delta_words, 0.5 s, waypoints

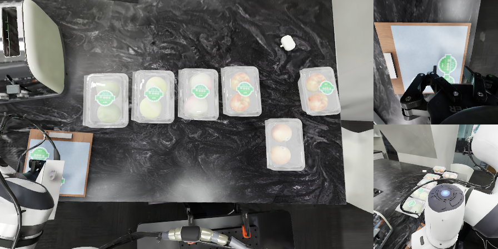R -352 672 -99, -2 100 -4, -8 -4 -100, 68. Camera 700, 11 99 13, 99 -11 0

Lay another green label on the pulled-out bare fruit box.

R right 2 down 29 away 6 tipaway 2 ccw 1 tipright 1 open 1
